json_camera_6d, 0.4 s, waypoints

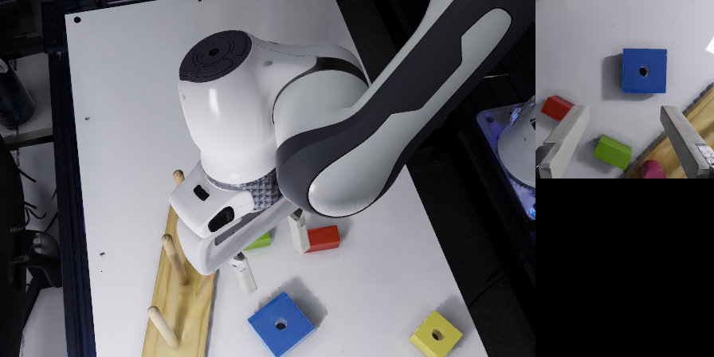R 10 115 742, 17 65 74, -78 55 -30, 77. Camera 815, 0 -49 -87
{"arm": {"position": [0.010, 0.115, 0.742], "rotation": [0.605, 0.524, -0.599, -0.778, 0.550, -0.305], "gripper": 0.077}}

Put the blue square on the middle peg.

{"arm": {"position": [0.005, 0.183, 0.777], "rotation": [0.595, 0.538, -0.597, -0.787, 0.540, -0.298], "gripper": 0.078}}
